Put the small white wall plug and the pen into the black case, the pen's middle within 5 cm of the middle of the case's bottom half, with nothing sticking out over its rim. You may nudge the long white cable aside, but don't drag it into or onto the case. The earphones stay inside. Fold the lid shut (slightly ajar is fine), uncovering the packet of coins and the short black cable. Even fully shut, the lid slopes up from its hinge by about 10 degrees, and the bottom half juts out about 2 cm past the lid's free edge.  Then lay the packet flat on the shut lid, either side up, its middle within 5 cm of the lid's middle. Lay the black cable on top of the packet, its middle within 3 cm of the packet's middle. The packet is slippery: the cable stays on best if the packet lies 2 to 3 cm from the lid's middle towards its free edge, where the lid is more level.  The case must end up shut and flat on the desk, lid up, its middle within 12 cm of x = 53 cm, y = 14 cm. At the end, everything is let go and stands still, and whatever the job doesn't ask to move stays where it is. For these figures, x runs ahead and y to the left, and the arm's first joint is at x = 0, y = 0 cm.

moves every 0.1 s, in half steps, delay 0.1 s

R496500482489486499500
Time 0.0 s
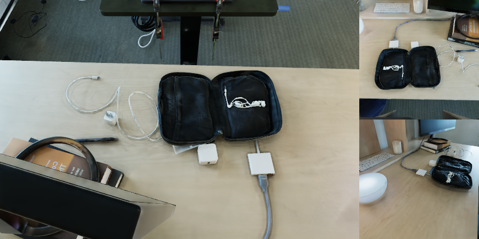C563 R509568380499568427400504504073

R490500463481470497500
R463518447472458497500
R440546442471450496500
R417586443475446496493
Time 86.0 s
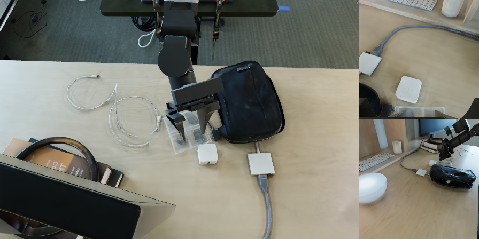C563 R508631303527560425406500466048

R506556489513504498500
R500546491510506498500
R497544505512506499500
R498550517514506498500
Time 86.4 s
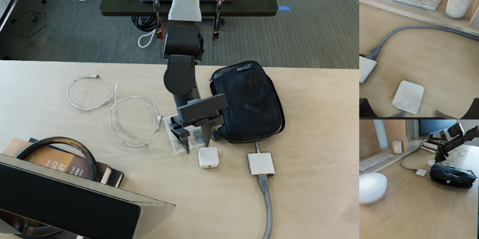C563 R510636298528559424406499465048

R498546521516506499500
R497538519514506498500
R493530517513506498500
R493526517512508499500
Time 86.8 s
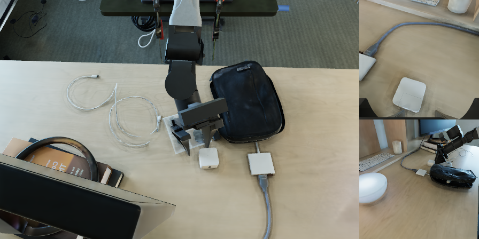C563 R511639298528560425407499464048

R493526517512508499500
R493524517512508499500
R493524517512506499500
R494522515510506498500
R496518512507504499500
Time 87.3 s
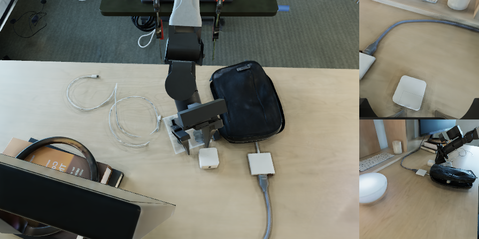C563 R511640299528561426406501466048

R497516510507502499500
R497516510506502501500
R497516510506500501500
R497516510
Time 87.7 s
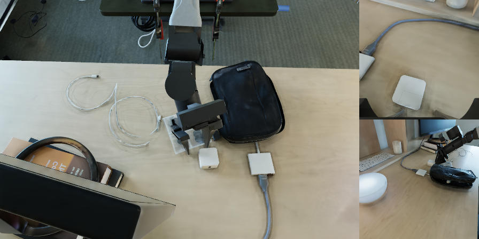C563 R511640299527561426406502467048

R497516510
R497516510
R498514508
R498514508
R498514508
R498514508
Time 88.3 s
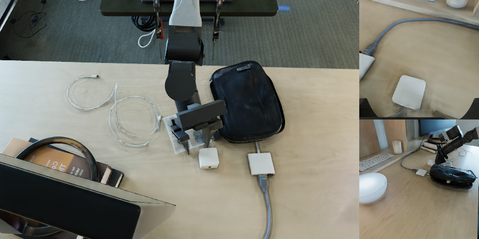C563 R511640299527562426406502467048

R498514508
R498514508
R498514508
R498514508
R498514508
R498512508
R498514508
R501512507
R501512507
R501512507
R492514507
R485514508
R484512505
R480510503
R452496506497504501500
R420480510492508503500
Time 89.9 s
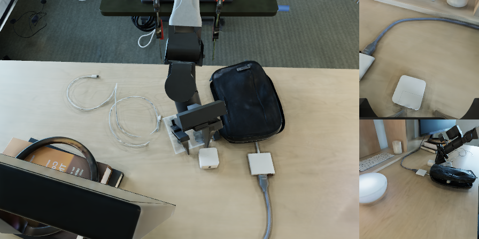C563 R511640299528562427406502467048

R415484525492508503500
R410486539494510503500
R406490559497512505500
R412494569499512506500
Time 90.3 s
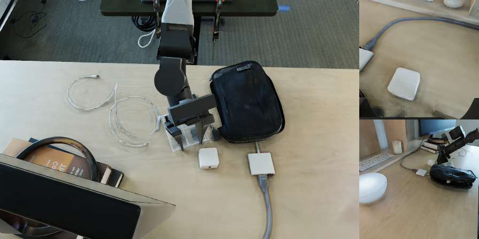C563 R506640303529560425406503466048

R424494580499510506500
R435494586500506504500
R439496590502506505500
R445496593
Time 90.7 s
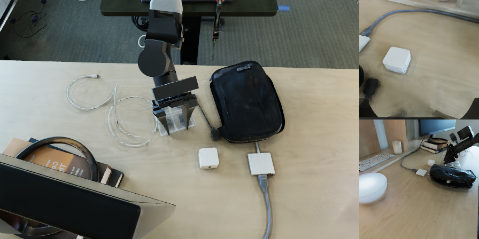C563 R497640314526559424405501469048

R451496594
R453498598
R456496597
R458498598504500502500
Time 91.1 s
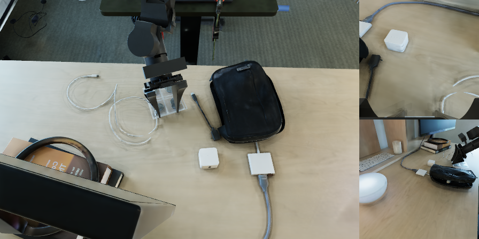C563 R491640326524560423405500470048

R460500599
R463502600
R464502599505502498500
R468504596508502497500
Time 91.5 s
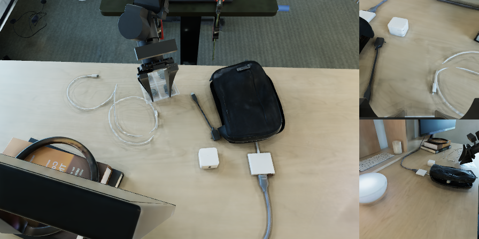C563 R485639339524559423405499469048

R496508577510498498500
R525512560511494497500
R530510545510494498500
R527510539511496497500
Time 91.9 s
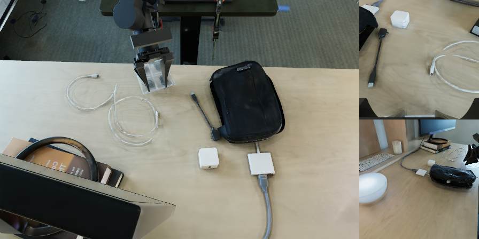C563 R483639346524559423405498469048

R522510536511496497500
R523510534511496497500
R523510534511498497500
R523510534511498497500
R523510534511498497500
R521510533511498497500
R523510534511498497500
R521510533511498497500
R521510533511498497500
R521510533511498497500
R523510534511498497500
R500500500500500500500
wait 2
R503502504
R503502504
R499498511500500500500
R495494518499498502500
R495498527500500500500
R498504535
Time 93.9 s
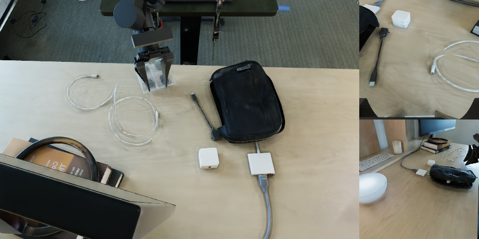C563 R483639346525559423405498468048

R498504535
R498504535
R498502530507502499500
R497504532509502500500
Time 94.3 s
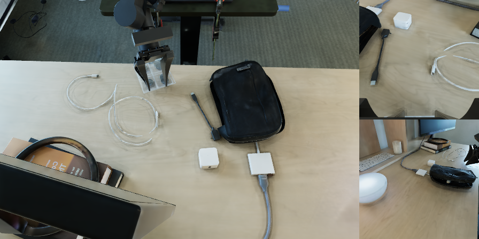C563 R483639347525557422406497467048

R497504532509502500500
R496502529507502499500
R496502529506502501500
R496502529506502501500
R496502529507502499500
R497504532509502500500
R498504530509502500500
R496502529507502499500
R496502529506502501500
R496502529506502501500
R496502529507502499500
R498504530507502499500
R494498537506502501500
R491492543
R490494549506502501500
R487494550
R489492539
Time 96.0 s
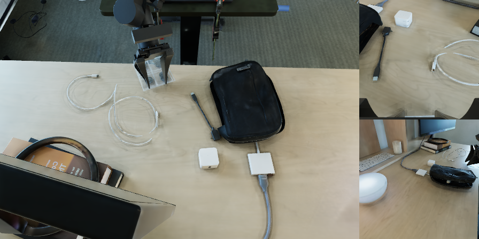C563 R483639349525557422406497467048

R491492534
R500498513
R504504500507502499500
R503504499507502499500
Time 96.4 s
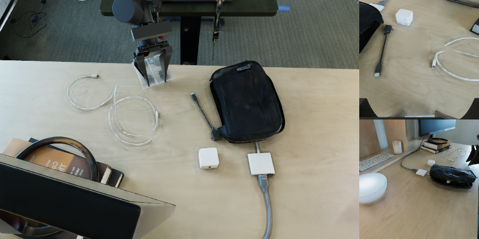C563 R482639351526558422406497467048

R501504503507504499500
R498502504504504500500
R498502504
R498502504
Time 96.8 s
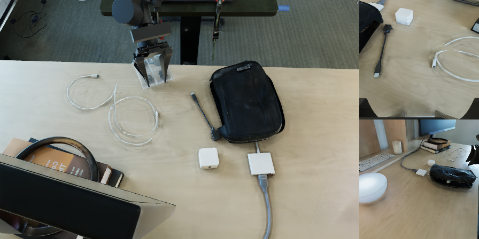C563 R482640350526558423406498467048

R498502504
R498502504
R498502504
R498502504
R498502504
R498502504
R498502504
R498502504
R490478485493504505500
R482452466482504509500
R475442453476504512500
R471430440470504514500
R473408439471506508500
R476388438472510501500
R488354451479514484500
R499322463484518467500
R495298479485524451500
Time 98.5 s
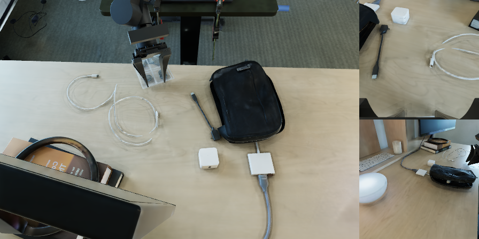C563 R482639351525561425404504471048

R487280482481528442500
R476300494482532434505
R479330509489532431505
R486356522493528427506
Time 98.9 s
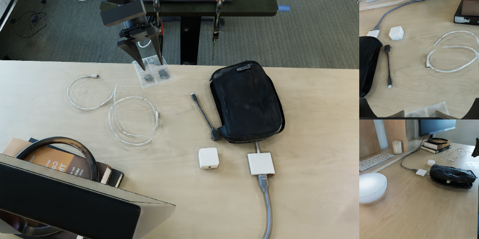C563 R480625356528560425406532491051

R492364528496528426500
R490378524496528426505
R484392521497528428500
R480398517494528434505
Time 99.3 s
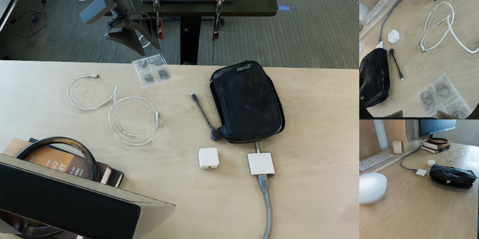C563 R479622367537560429427566517055

R476406517491526439500
R474428516489524444500
R473450517488522451500
R479486518488520458500
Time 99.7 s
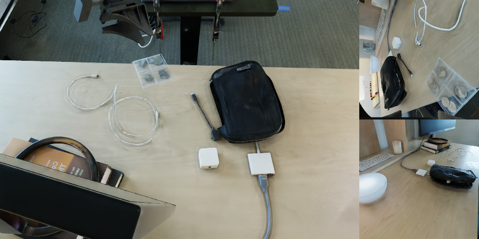C563 R477619375543554427456583535058

R484510521489518465500
R484520510484512478500
R472518492477510492500
R464510474469506508500
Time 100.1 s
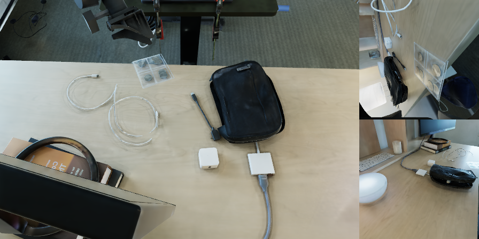C563 R479630383549551429483585549058

R460506465465504515500
R459506463465502520500
R459508463465502520500
R458498464466502518500
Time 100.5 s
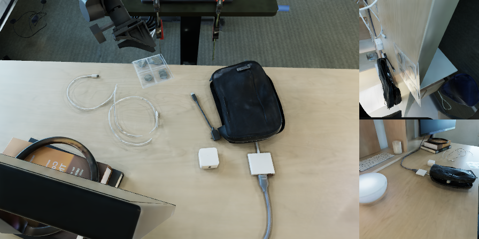C563 R480640385550550429488585551058

R458488464467502519500
R455470461467502521500
R453458457464502522500
R454456458467500521500
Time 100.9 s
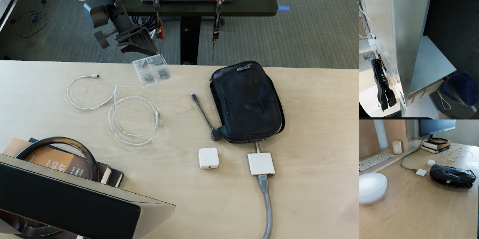C563 R481645386550549429489585551058

R455454461467500519500
R455454461467502519500
R455454461467502519500
R457458462469502520500
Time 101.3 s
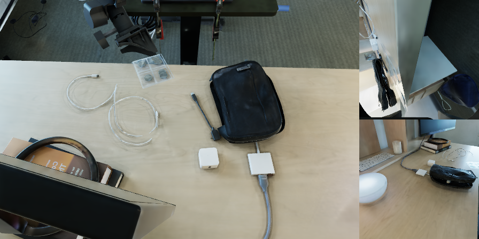C563 R480645385550548428489586549058

R460462465474500520500
R467468469479500518500
R471472474482500518500
R475478478485500515500
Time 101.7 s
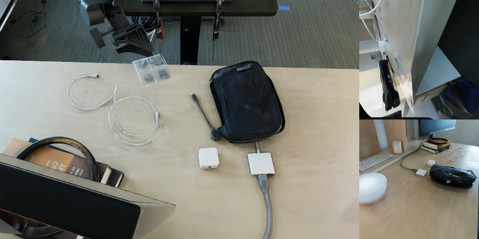C563 R478642383548544424486589543058

R484488487493500510500
R494498495
hold
R503504504
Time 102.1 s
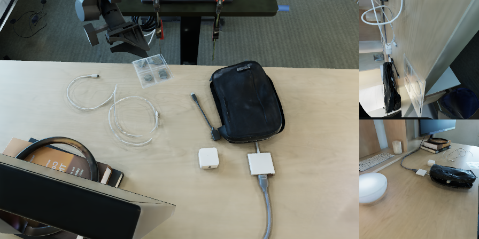C563 R475640380546542421481591538058

R503504504
R503504504
R503504504
R503504504
R503504504
R504504502
R503504504
R503504504
R503502495498500499500
R505498487495502497500
R507498483491502495500
R510500481488500496500
R517502484489498494500
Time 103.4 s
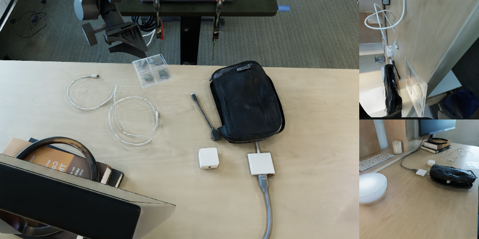C563 R473639379544541420482591537058

R525506486489496490500
R533510488490496488500
R534512491491494486500
R537518494494494486500
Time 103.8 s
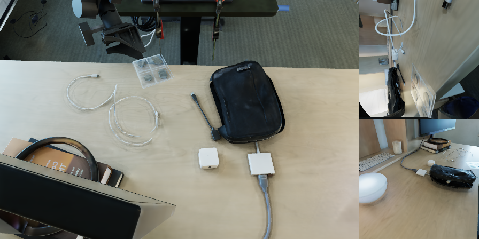C563 R472637375542537417481593532058

R538522497494494486500
R538524502497494485500
R540528505498494486500
R537526508500494487500
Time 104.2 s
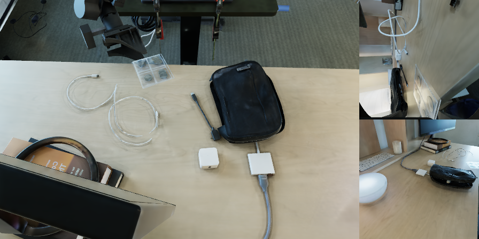C563 R473637373543533416483594529058

R536526510501494489500
R533524510501494489500
R532524512501494489500
R532524512501494489495
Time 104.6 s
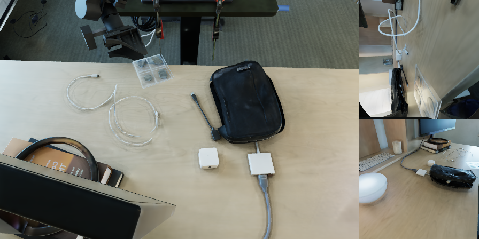C563 R474637373543533416484594528058

R534524513502492488495
R529522513503494490495
R519512508501496494490
R505502503499498497490
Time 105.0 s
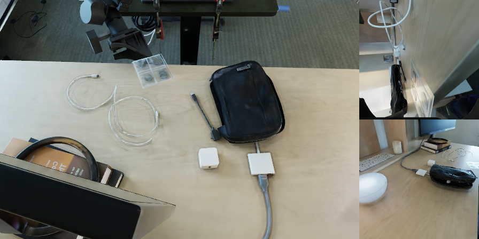C563 R478640374547532417487595529048

R498498499497500501490
R496498498499500502490
R496500498499500502490
R496500498500500500490
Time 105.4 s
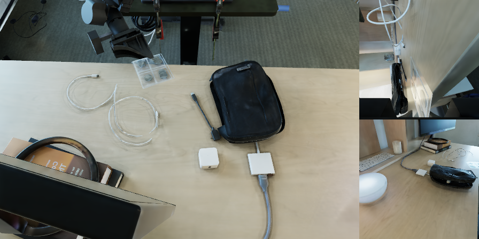C563 R478640374547531418488595528025

R496500498500500500490
R496500498500500500490
R496500498500500500495
R496500498500500500492
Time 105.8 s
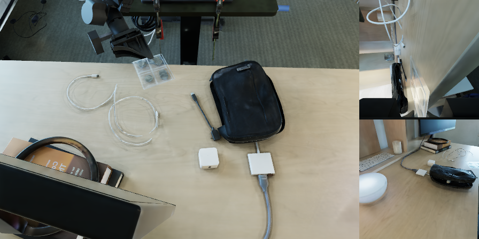C563 R478640374548531418488595528011

R496500498502500501495
R496502498501502503495
R496502498502502501495
R496502498502502501505
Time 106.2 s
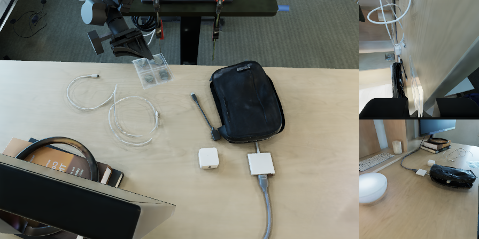C563 R478639374548530418488595528005

R496502498
R496502498
R496502498
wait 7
R495472493498502504500
R491444486497502505500
R491420477494504508500
R493398469488506510500
R514398469486508506500
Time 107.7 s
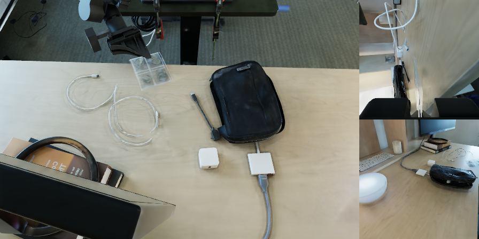C563 R477635372545531417487595529004

R535408473486510502505
R551416475486512497500
R554414470484514496500
R559404461480520499500
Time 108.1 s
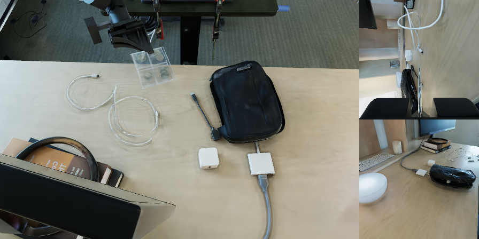C563 R482626368540531414489595529003

R563394454479526498500
R578398450479528496500
R588404449481532492500
R600420451485532490500
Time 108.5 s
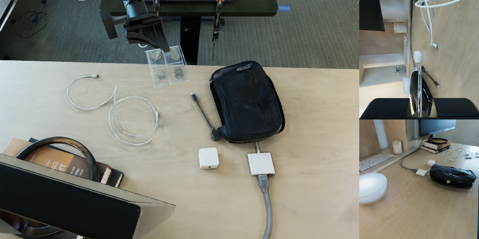C563 R494618362531528409495596528003

R605432455490534488500
R606440456494534486500
R604444457494536486500
R600446460495536484500
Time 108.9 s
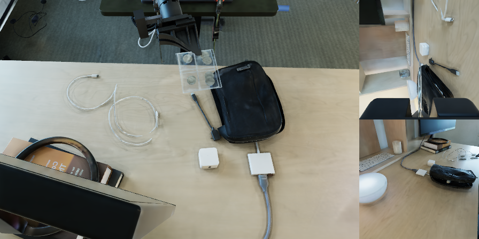C563 R516614355522529407503595531003

R601448463497536485500
R602464465498530486500
R604478464500524487500
R589488463497516489500
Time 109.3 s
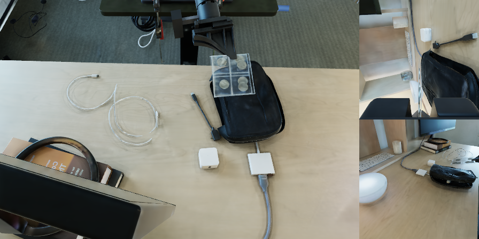C563 R538612350514530406510594531003

R577506470496510491500
R552538482503506495500
R539548491
R525530495
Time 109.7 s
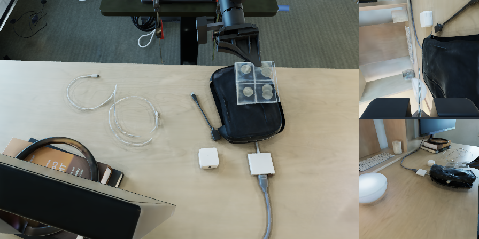C563 R551615346510530405514594531003

R518512496494498495500
R512498495492496494500
R512506499494494495500
R511504501496494495500
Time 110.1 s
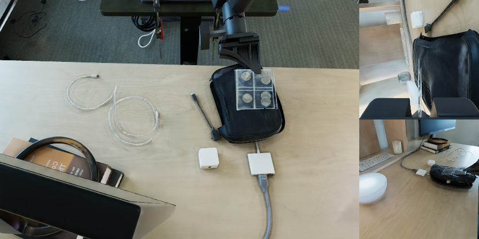C563 R552620345508531405514594532003

R510502503497494496500
R511502506499494497500
R511502506499494497500
R509502505499494497500
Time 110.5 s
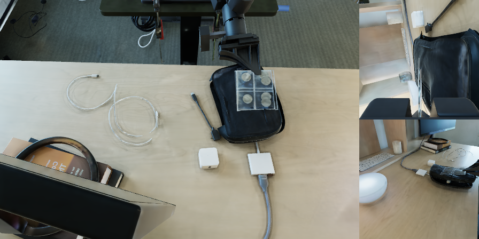C563 R552620344508529405515594530003

R511502506501494498500
R509502505501494498500
R509502505
R509502505
R509502505
R507502504
R507502504
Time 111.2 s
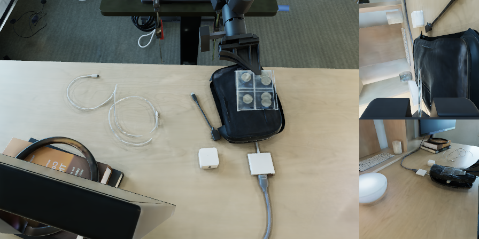C563 R552620345508529405515594530003

R505502503
R504502502
hold
hold
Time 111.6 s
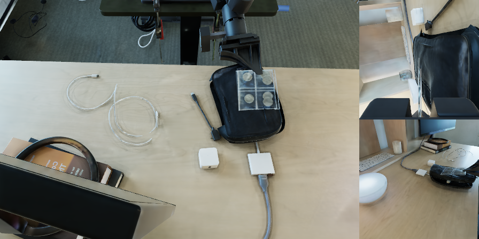C563 R553620345510529405515594530003

hold
R503480499498500499514
R504458497496498498511
R502462496501500498509
R499464497503500499500
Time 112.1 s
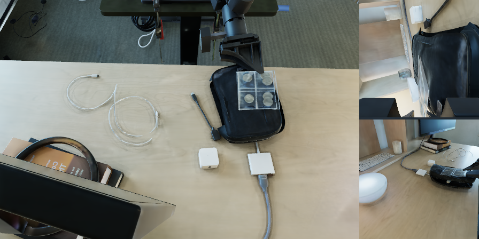C563 R554621345512530405515594532016

R497462496503502499500
R496466495503502499500
R495470497505502498500
R495472497507502499500
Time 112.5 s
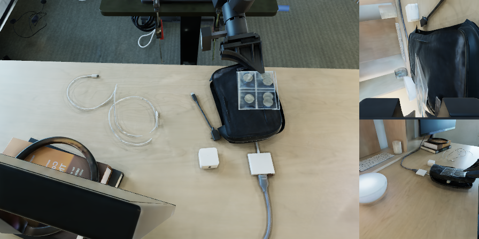C563 R554621346513535407514592536014

R491460495
R490452497501504498500
R487450520500504500500
R486452544500504500500
